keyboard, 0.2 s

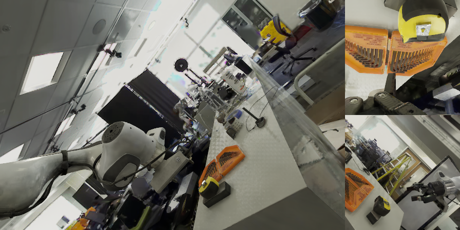R -187 222 715, -2 81 59, -100 0 -4, 88. Camera 408, -8 7 99, 66 75 0

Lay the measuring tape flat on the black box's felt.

-
